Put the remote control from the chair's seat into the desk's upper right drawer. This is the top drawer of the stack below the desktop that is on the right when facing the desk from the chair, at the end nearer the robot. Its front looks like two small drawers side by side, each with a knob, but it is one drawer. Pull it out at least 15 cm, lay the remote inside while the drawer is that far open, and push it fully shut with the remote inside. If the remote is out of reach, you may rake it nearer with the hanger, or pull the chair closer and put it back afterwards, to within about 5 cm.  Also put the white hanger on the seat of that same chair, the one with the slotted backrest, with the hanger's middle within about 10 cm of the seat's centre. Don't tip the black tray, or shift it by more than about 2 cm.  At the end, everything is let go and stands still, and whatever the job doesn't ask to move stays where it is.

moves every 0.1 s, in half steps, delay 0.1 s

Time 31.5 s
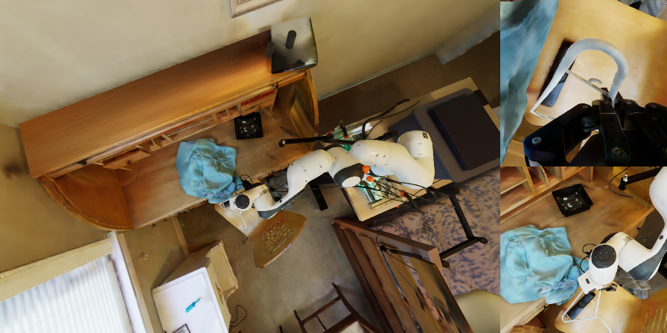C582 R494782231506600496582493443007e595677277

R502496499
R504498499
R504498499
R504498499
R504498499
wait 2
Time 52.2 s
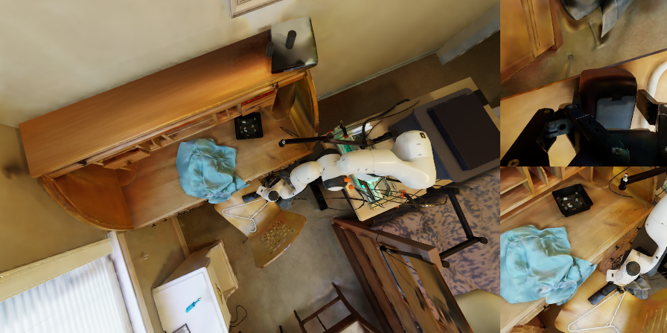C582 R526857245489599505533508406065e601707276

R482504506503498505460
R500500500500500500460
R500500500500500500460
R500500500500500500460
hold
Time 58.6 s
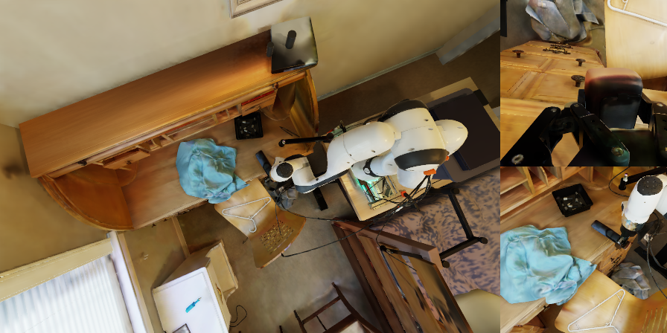C582 R533764271499600502416500446057e618619290

R488518497
R488520497
R490522500
R490522500
R492518500
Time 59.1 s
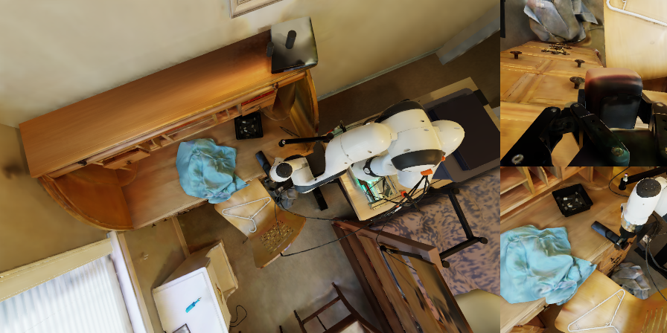C582 R533766271499600502415500447057e617621290

R492516500
R492514500
R492512500
R492512500
R494512501
R494508501
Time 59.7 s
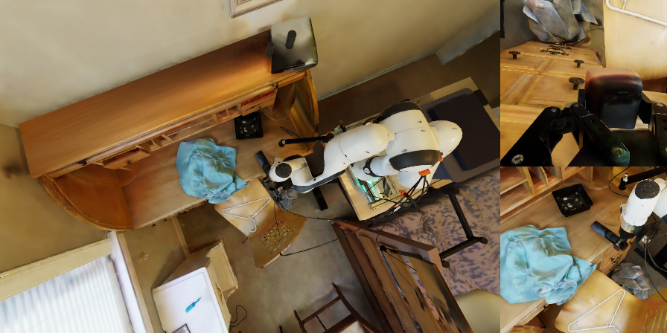C582 R532767271499600501415500447057e616622290

R498506500
R500506500
R502506500
R502506500
R502506500
R502504500
R502504500
R502504500
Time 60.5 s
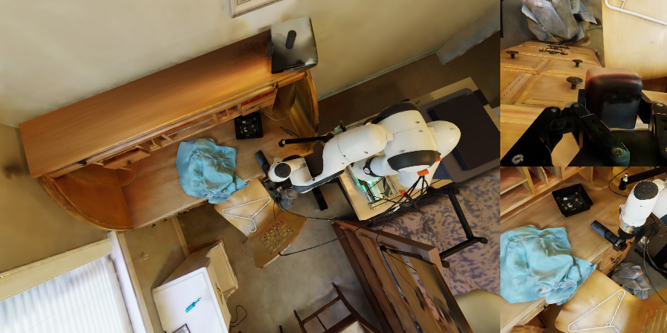C582 R532767271498600501415499447057e615622290

R502504500
R502504500
hold
hold
hold
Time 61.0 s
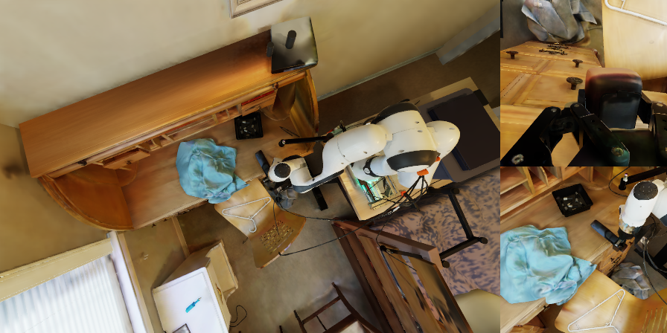C582 R531768271499600501415499447057e615622290

hold
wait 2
R504500501500500498520
R504500501500500498520
R504500501500500498520
R502498500500500500513
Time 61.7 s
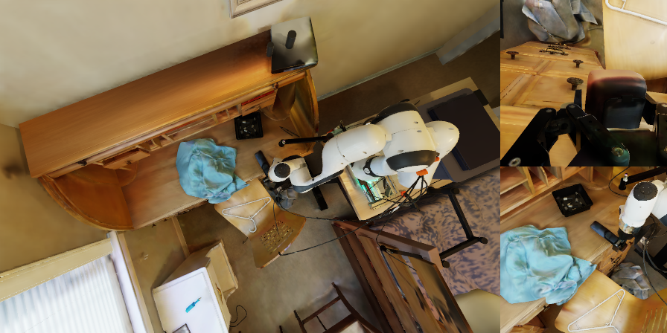C582 R532769271499600501415500447068e615623290

R499488498
R497482497
R499482498
R500486498
R504488499
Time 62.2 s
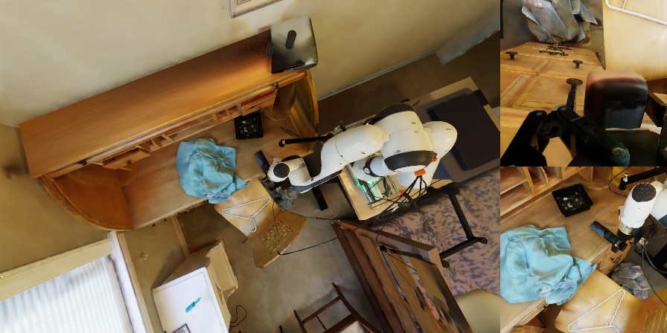C582 R531769271499600501415500447077e614624290

R506490499
R508494500
R510498500
R512468501
R510436500
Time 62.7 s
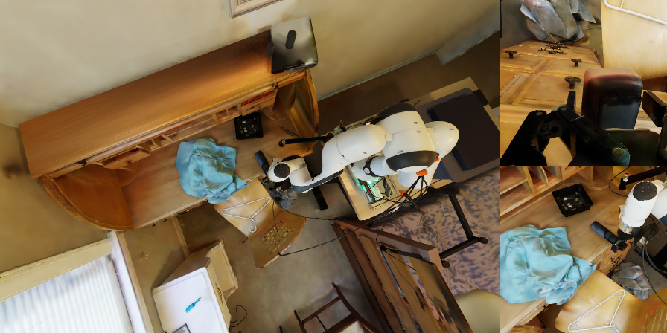C582 R531768271498600501415499447077e616622289

R531412499508498502500
R556400499515496508500
R586430500521496513492
R606464503527496517492
R611492502528496519494
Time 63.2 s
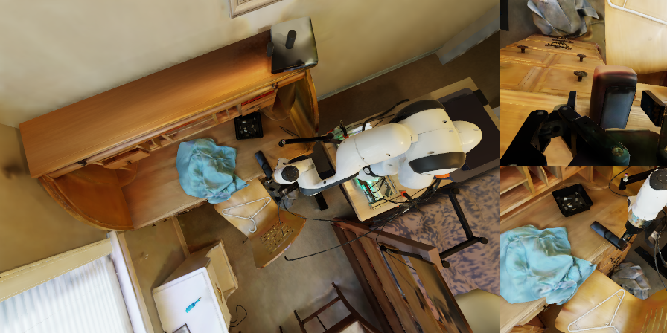C582 R537755270495600508416500445072e624613286

R582504500519498515500
R576510500517498516496
R573510505518498519500
R581514507523498522495
R562512501515500516500
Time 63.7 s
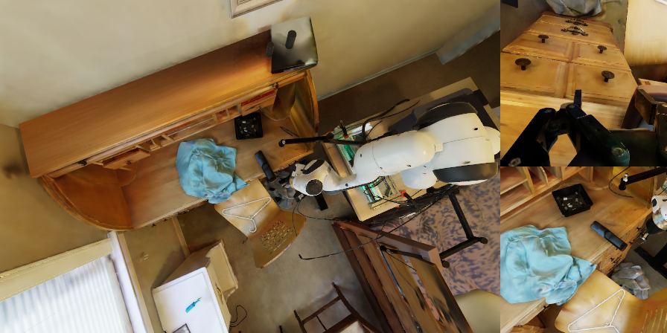C582 R554756272486596524418502443064e634606280

R562518501515502516500
R559524510516504518500
R569536521522506520500
R553530517515504514500
R548538522515508514500
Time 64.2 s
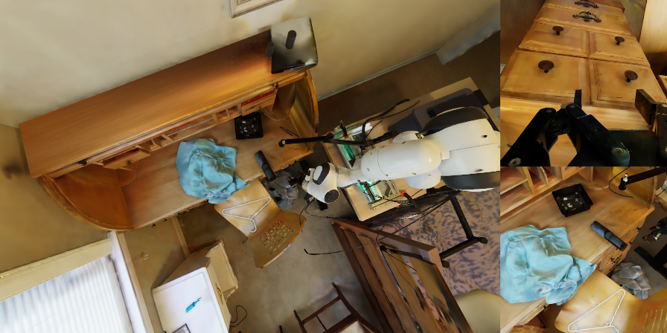C582 R567760274478590537417502445064e636605276

R542546531517510514500
R545560542521512515500
R534554529514508510500
R530560528514508510500
R523560530512510509500e450542461
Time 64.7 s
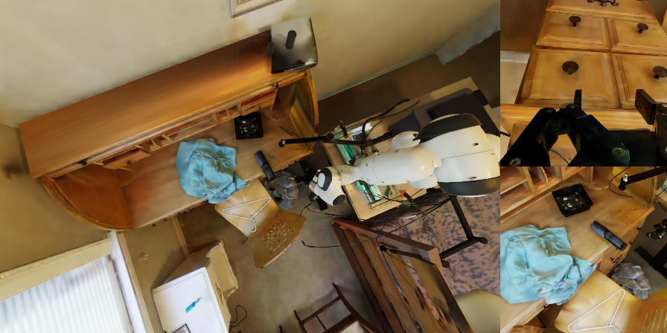C582 R577767280474584548413501451064e634607272

R523558532514510503500
R514548520510506500500
R502536509506502501500
R490526500
R486520499
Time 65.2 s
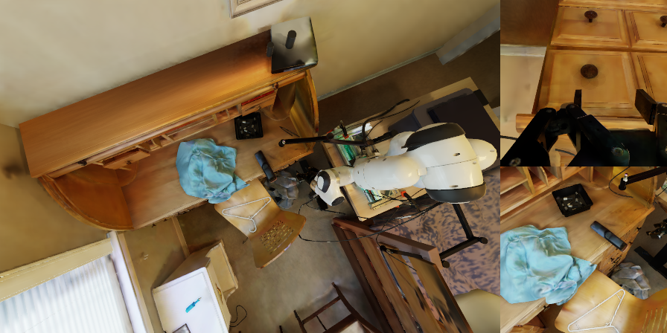C582 R582772285476580556411504455064e629611268

R486516497
R488516497
R491516496
R495514497
R497512497
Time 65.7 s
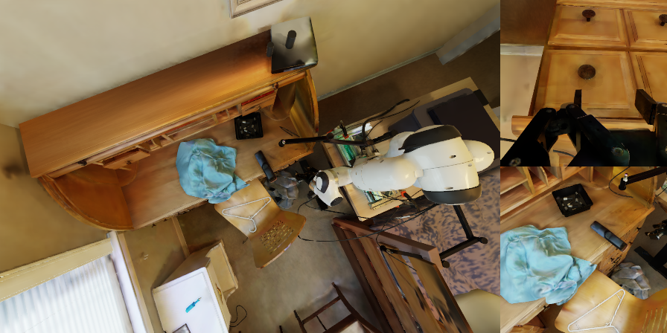C582 R580773285475579556411504455064e628612267

R499506498
hold
hold
R503498497
R502498499
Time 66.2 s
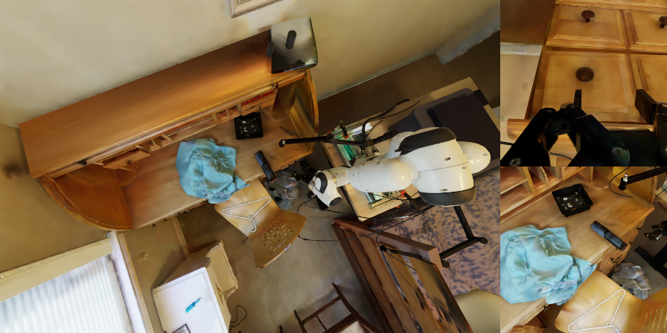C582 R580775285475579556411504454064e627614266

R502496499
R502496499
R502496499
R502496500
R502496500
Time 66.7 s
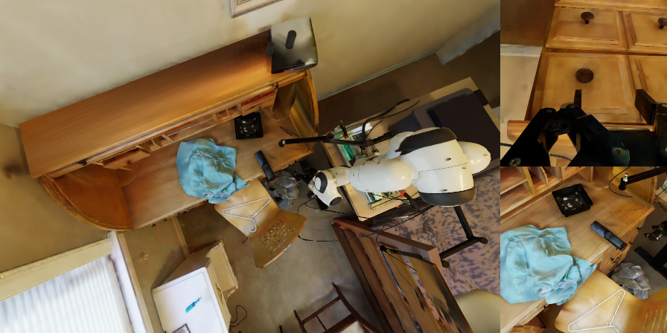C582 R580775284475579555411504455064e627614266

R502496500
R502496500
R503510513506502493500
R505526524512504486500
R505546540520504476500
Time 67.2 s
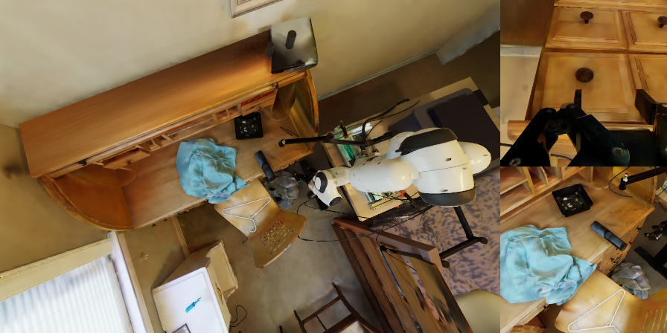C582 R580775285476579556410503456064e626614265

R501566554529500466500
R498578559530498462500
R496582557527496463500
R496578550523496466500
R495566544517496473500
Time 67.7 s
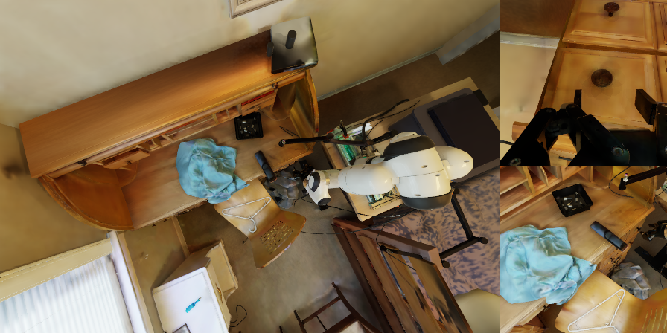C582 R581783293488574566409519462064e619622262

R495554536511494480500
R495544530508494483500
R496534526506492485500e476538490
R495528521506492485500e480532491
R495528519503492486500
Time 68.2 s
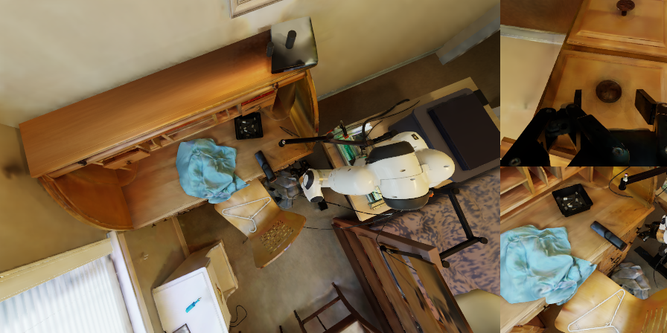C582 R581789298492572569410525465064e613629261

R496528516503492486500
R499530514501490486500
R497528512501490488500
R498526508501490488500
R497522505503490488500
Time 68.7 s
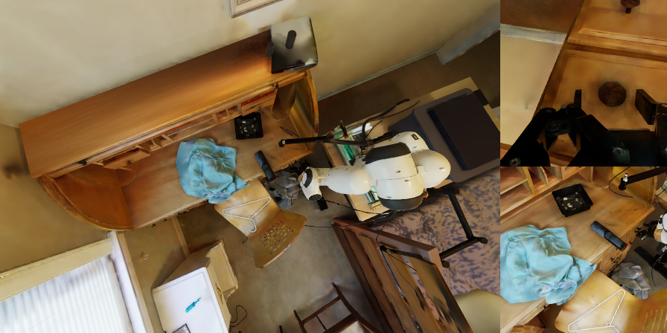C582 R581791301494571570410526466064e612632261

R497520503503490488460
R498518501503490488460
R498516501503490488460
R498514501502490490460
R498510501502494492460
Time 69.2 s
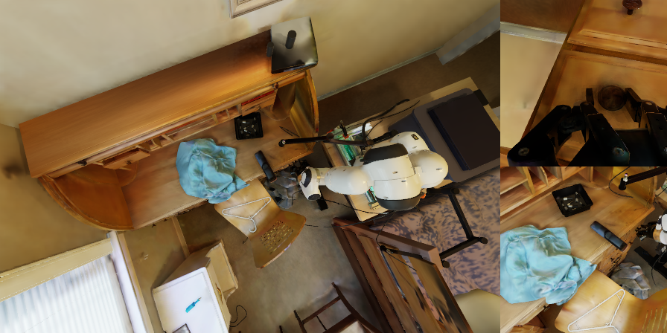C582 R580793301494571570411528464036e611633260

R503508503501496494468
R503508503501496494468
R503508503501496494468
R503508503
R503508503
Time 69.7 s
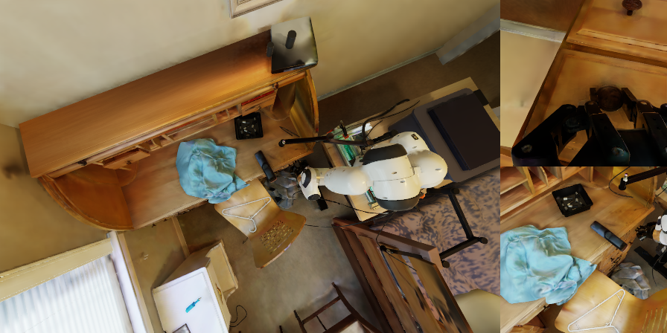C582 R580793301493571570412529462032e611633260

R503508503
R503508503
R503508503
R503508503
R503508503
R503508503
R503508503
R503508503
R503508503
R503508503
R503508503
R503508503
R503508503
R503508503
R503508503
R509508490
R513508479
R519508465
R524508454
R535508430
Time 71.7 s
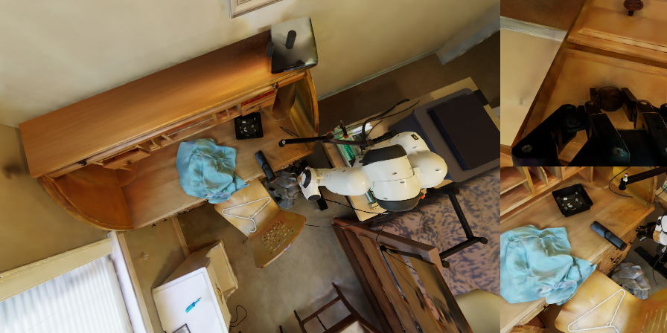C582 R580793301493570571413530462032e611634259

R545508410
R551508391
R556508380494502501490e530494444
R547508398492504500490e528494451
R547508398491504502490
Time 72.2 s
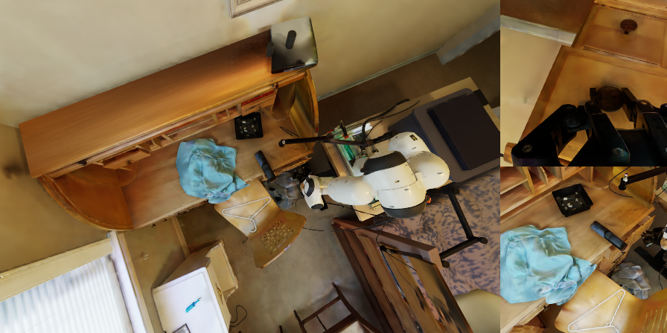C582 R585793289493568573413532462032e613634254

R547508398491504502490
R541508415492504500490
R543506408491504502490
R546506402491504502490
R539506415491504502490e525498463
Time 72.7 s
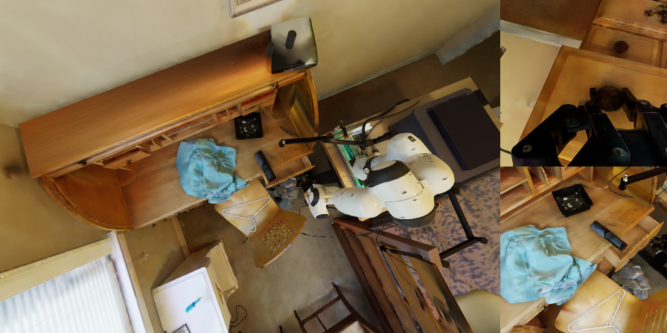C582 R591793277493568573414533462032e617633246

R544506406493504502490e531498456
R547506400493504502490
R539506415493504502490
R538506419493504502490
R534506426495504503490
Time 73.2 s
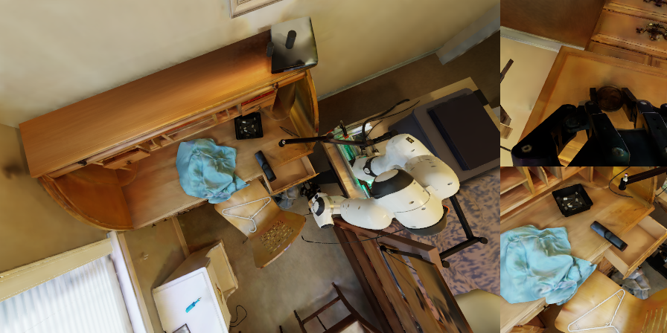C582 R597793263493569572414532461032e622633240

R531506431495504503490e526504467
R530506435495504503490e527504465
R527506441495504503490
R524506450495504503490
R520506460498504501490
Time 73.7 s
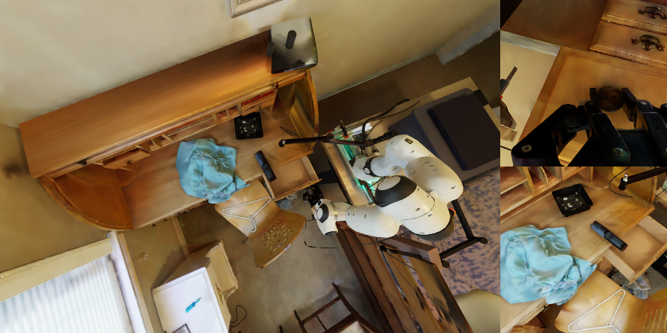C582 R601793254493570571414532460032e626633236

R517506463498506501490
R517506465498506501490e520506476
R517506463498506501490e523506475
R517506463498506501490
R513506470498506501490
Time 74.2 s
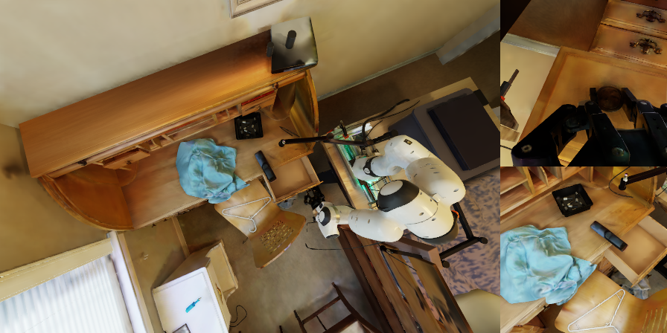C582 R602793251493570571414532461032e628634233

R512506478496506501490
R508506483496506501490
R507506487496506501490
R507506487496506501490
R507506487496506501490
R507506487496506501490
R507506487496506501490
R507506487496506501490
R507506487496506501490
R507506487496506501490
R507506487496506501490
R507506487496506501490
R503506495496506501490
R501508502496506501490
R501508502496506501530
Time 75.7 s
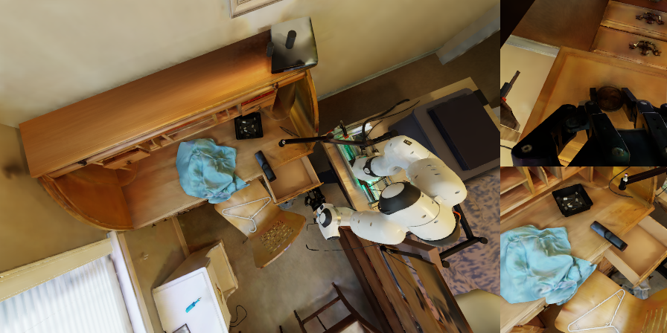C582 R603793249493570571414532461032e629634232

R501508502496506501530
R501508502496504501530
R501502504500504502522
R499494504501504502512
R498490500
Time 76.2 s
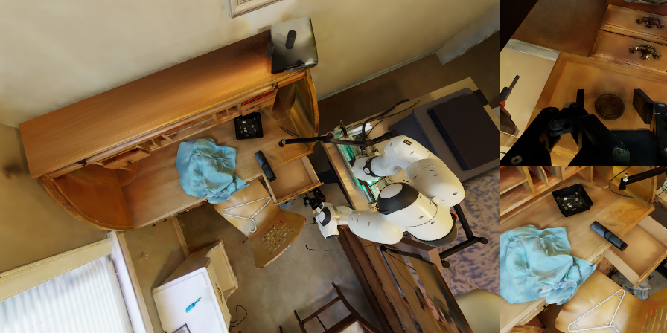C582 R604795249494571570414532461061e629635231

R499488498
R500488500
R500488502
R501488502
R501488502
R501490502
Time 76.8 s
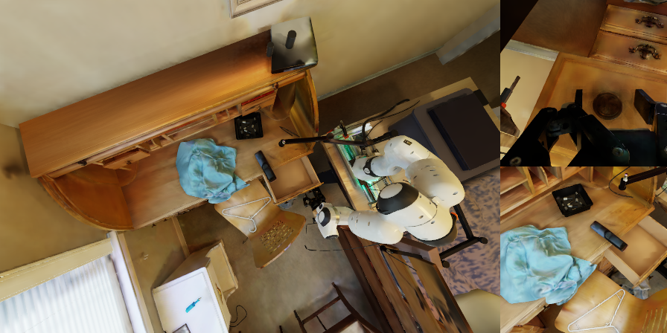C582 R603795249495571570413531462062e629635231

R504492501
R505470479498500501500
R506446458
R492412457482496498500
R478384464468490496500e552380581
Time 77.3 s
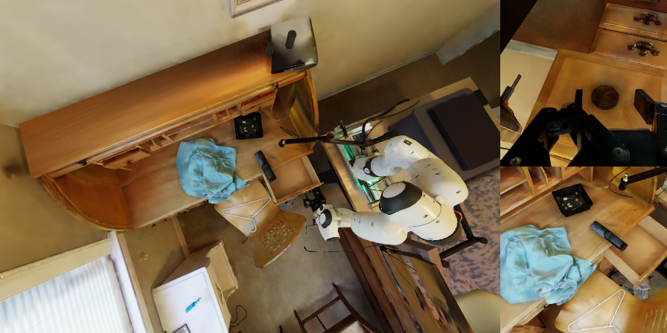C582 R602791246494571570412529462062e630631234

R464370487456488493500e560360618
R457364506449486492500
R442372527445488491500
R427380538443488490500
R421410545452492493505
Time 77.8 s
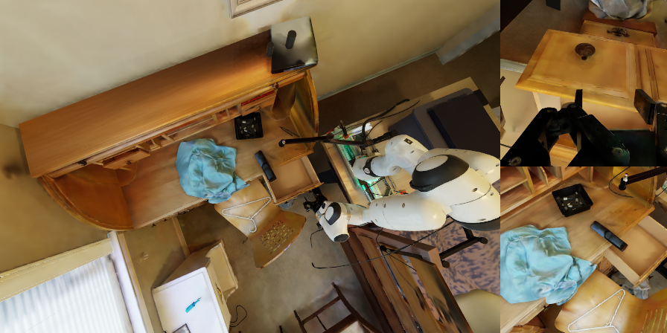C582 R593770242492586550415520452062e639612250

R421438545462494495505
R423462539470496497500
R448484520480496497500
R441494521483496496500
R431496522484496498500
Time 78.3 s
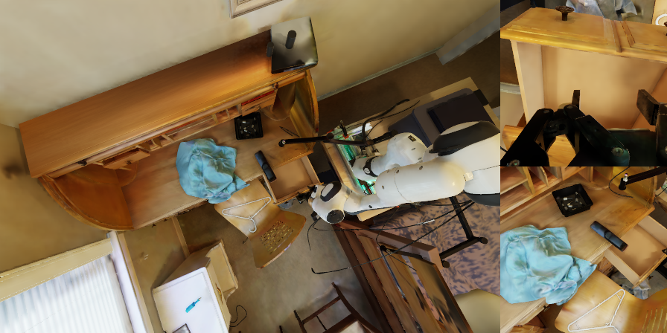C582 R579758251494595532415512449067e643603267

R411494528484498498500
R422496526488498499500
R415500529488498499506
R411504528486498499506
R400504531484498498500
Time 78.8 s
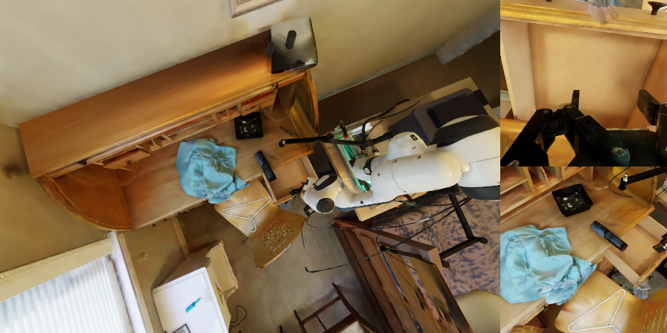C582 R568754256496597525414509450071e642603270

R416508525488496499500
R411510526487496501500
R409510525488498499500
R398508529486498499500
R414510524490498500500
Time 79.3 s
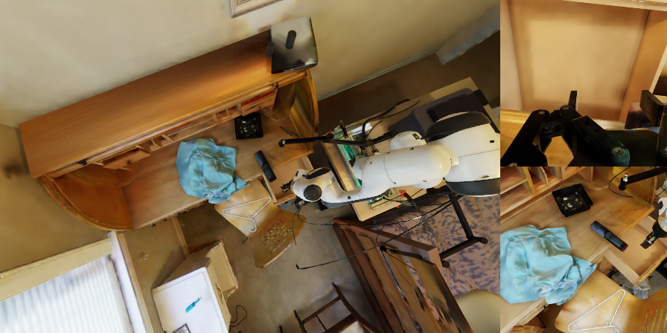C582 R555752262497599517413506451073e637605273

R415510529490498498505
R419510528490498498505
R420508526490498498505
R424508527490498498500
R435510521493498496500
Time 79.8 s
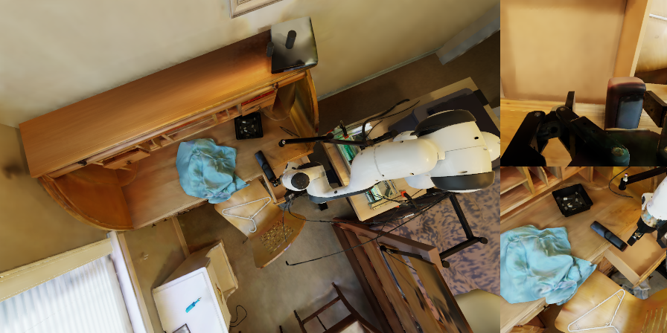C582 R543750267497599510412502452079e632608275

R444512517495498497500
R452514513495496497500
R458514510495496497500
R462514511497496497500
R462512513
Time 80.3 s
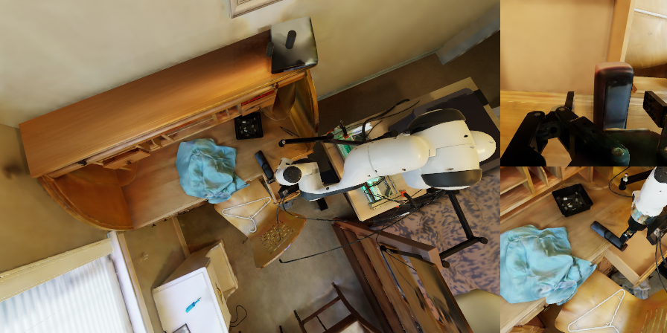C582 R536749270498600507412501453079e628610277

R464512514497498497500
R464512512
R469514511
R473514508
R478516507
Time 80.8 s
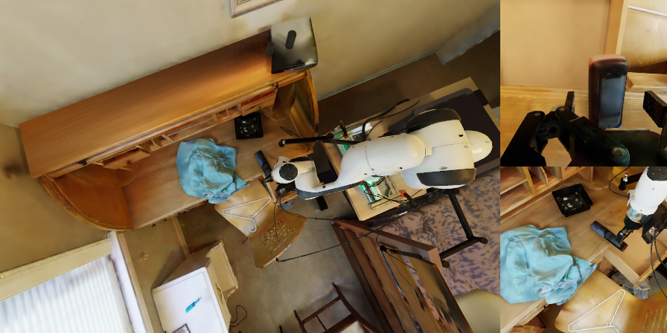C582 R533749271498600506411501454079e627611278

R480516505
R482514506
R482514506
R484512506
R489510503
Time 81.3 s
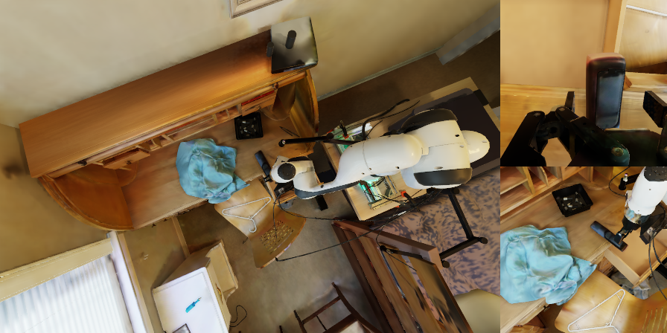C582 R532750272499600506412501453079e626612278

R494506501
hold
hold
R502496499
R502496500
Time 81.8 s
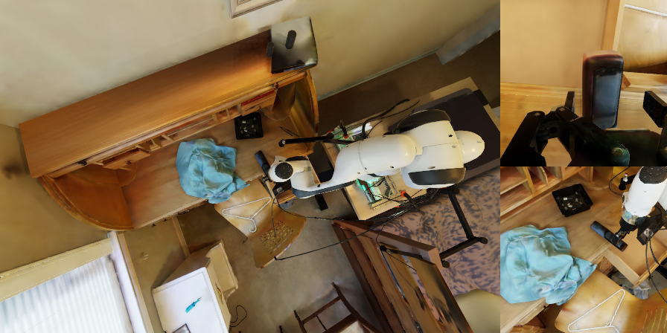C582 R530751272499600505412502452079e623614278

R504496501
R504496501
R504496501
R504496501
R504496501
R504496501
R504524501500500502500
R504552501
R504576501497500503500
R498596501
R493590502
R491576502
R487554501
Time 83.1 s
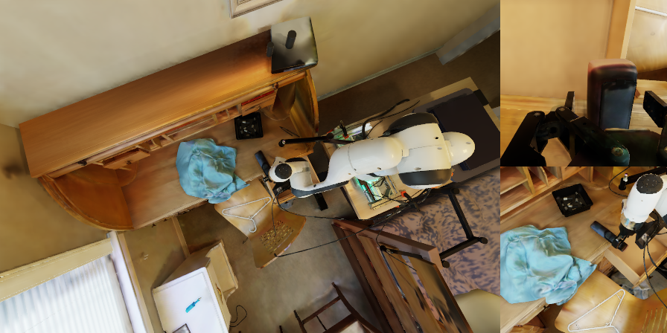C582 R532762272500600505412502452079e619618278

R484538500
R482524500
R482518500
R482514500501498506460
R484514500501498506460
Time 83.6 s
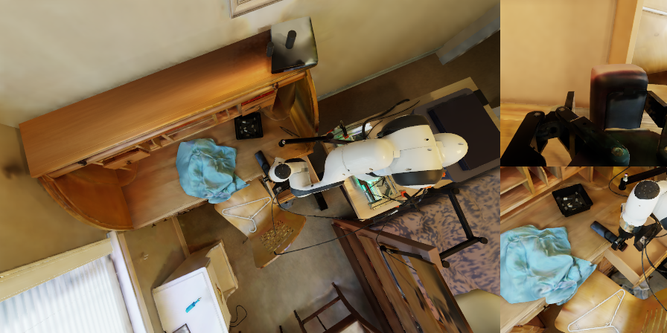C582 R532766273499600504412502452078e617620278

R488514499501498504460
R492510500500498502460
R496506501500498500460
R498506501500500500460
R498504501500500500460
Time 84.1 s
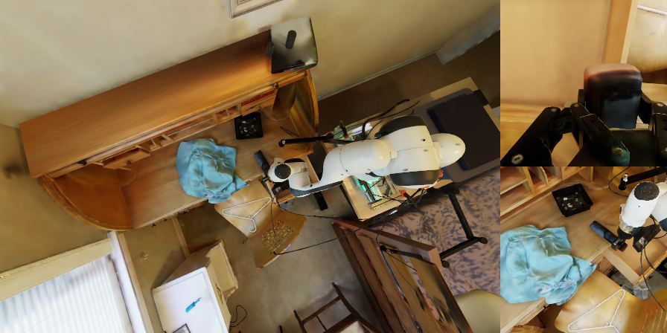C582 R530767272497600504412500452057e616621278

R500504502
R500504502
R500504502
R501504502
R506484493
R510462484
R514438475
R518414467
R521418474
R525430483
R529450493
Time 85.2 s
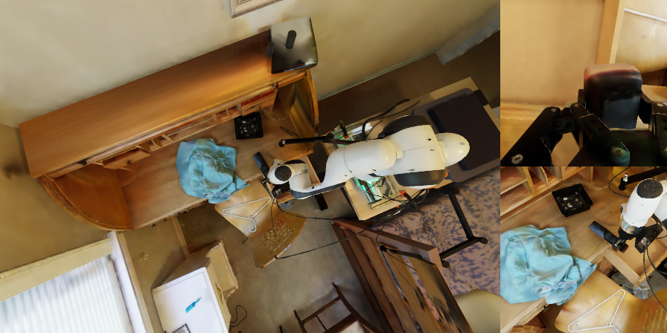C582 R529762269496600503413498450057e618619278

R532464497503504497490
R532472497503504497490
R525472498
R515474497
R506480499
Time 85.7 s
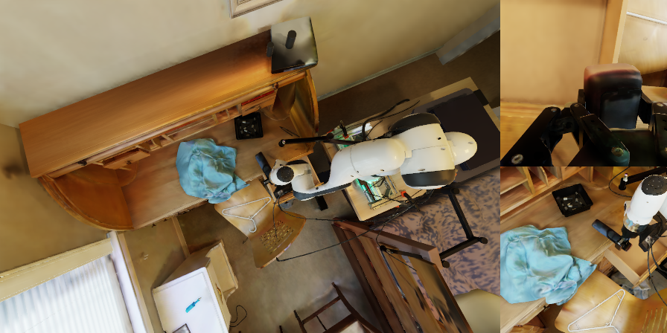C582 R532758268497600504413499451057e621616278

R501490504
R497500505
R497506505
R496508501
R494508499
